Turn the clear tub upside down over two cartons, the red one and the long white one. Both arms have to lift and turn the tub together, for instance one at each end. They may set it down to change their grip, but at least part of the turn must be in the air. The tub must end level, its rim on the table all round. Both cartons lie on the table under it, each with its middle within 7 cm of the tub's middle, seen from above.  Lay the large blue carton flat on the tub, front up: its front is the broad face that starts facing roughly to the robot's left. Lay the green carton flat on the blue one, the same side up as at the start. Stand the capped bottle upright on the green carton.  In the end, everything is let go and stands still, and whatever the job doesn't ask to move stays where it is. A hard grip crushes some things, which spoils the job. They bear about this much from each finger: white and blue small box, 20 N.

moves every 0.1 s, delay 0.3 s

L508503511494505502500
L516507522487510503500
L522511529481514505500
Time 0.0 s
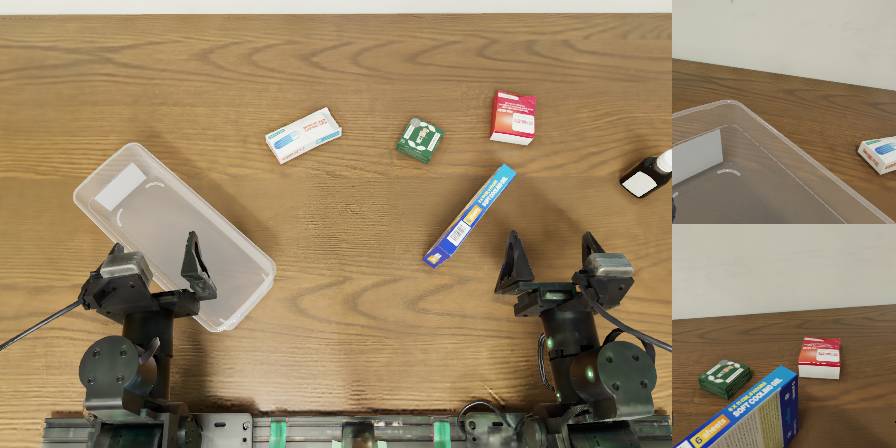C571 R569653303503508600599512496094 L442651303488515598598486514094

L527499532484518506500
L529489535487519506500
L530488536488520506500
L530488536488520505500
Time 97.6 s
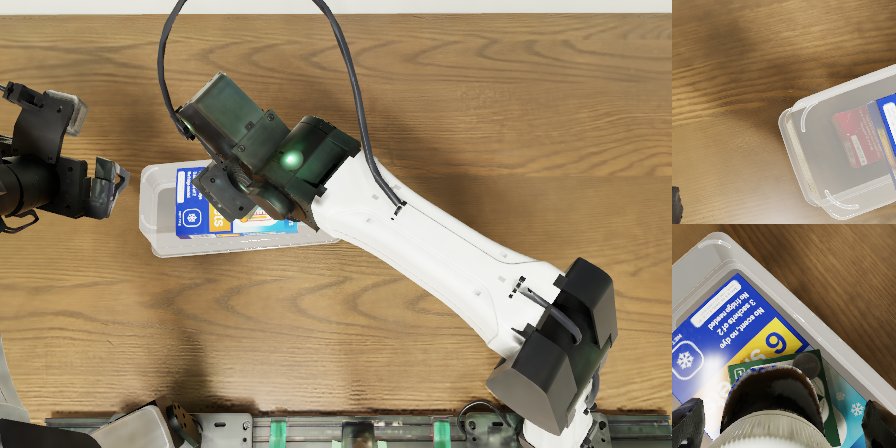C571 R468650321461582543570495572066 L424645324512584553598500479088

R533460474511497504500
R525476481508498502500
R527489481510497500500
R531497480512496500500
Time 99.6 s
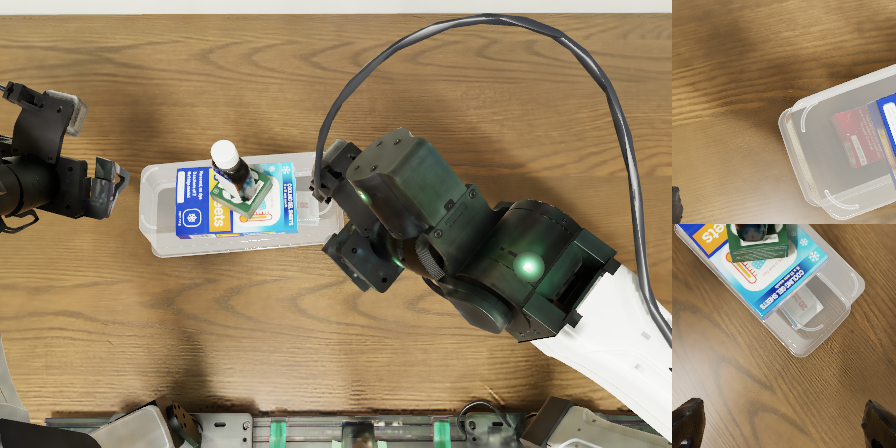C571 R506633299462581545568491573066 L424645324512584553598500479088

R503487496498501505500
R501488497499501505500
R501489497499501504500
R501489497500501504500
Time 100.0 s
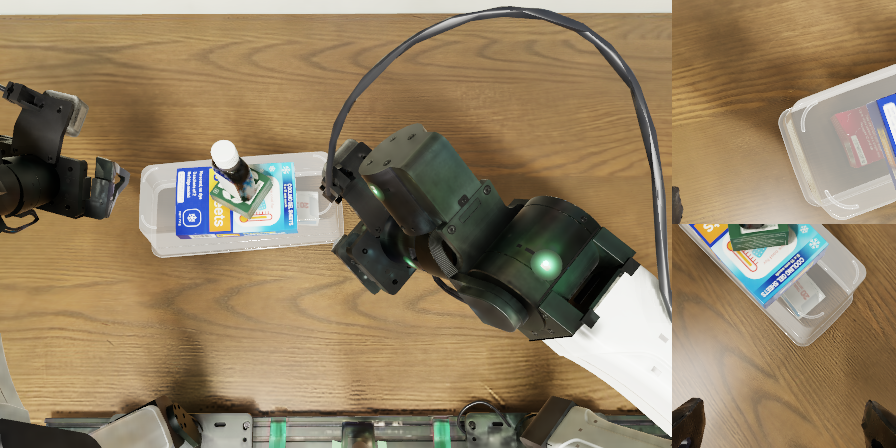C571 R508632297462582543568493573066 L424645324512584553598500479088

R501489497500501504500
R501491498500501503500
R501494499
hold
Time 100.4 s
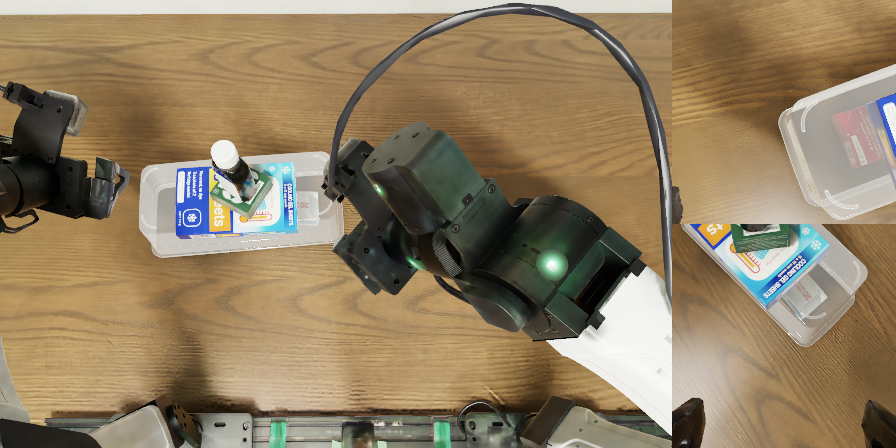C571 R508631297461581543568494573066 L424645324512584553598500479088

hold
hold
hold
hold
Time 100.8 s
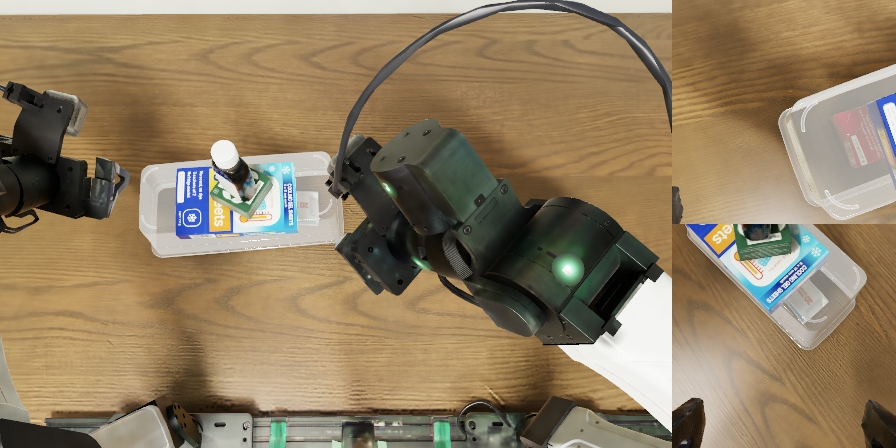C571 R508630297460581543569496572066 L424645324512584553598500479088

hold
hold
hold
hold
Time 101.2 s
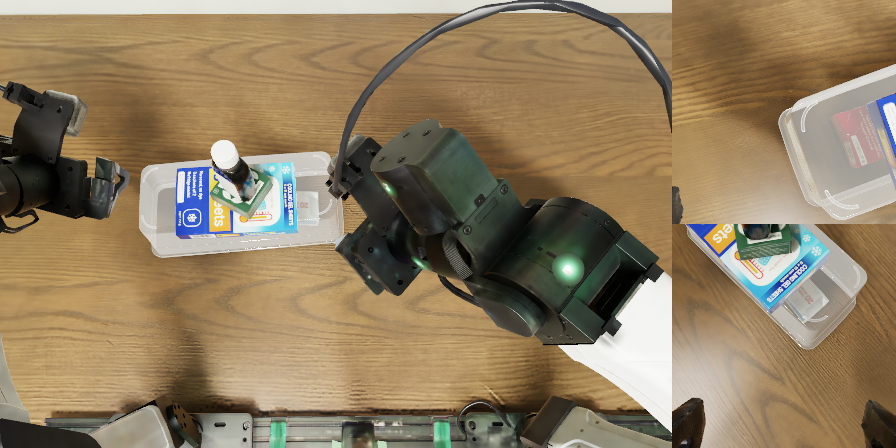C571 R508630297460581543569496572066 L424645324512584553598500479088

hold
hold
hold
hold
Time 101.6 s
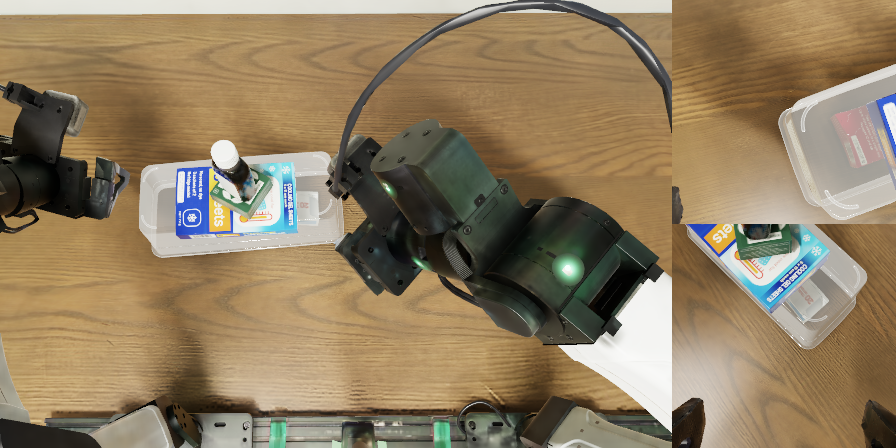C571 R508630297460581543569496572066 L424645324512584553598500479088

done
